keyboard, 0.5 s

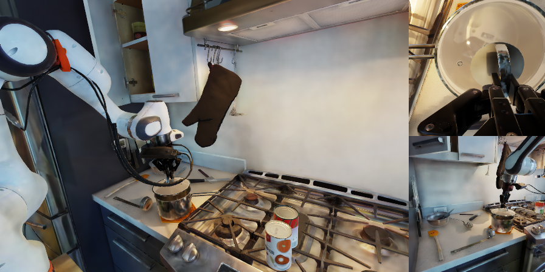R -189 382 831, 2 99 16, -98 -1 20, 13. Camera 573, -2 25 97, 100 9 0

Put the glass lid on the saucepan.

> x13
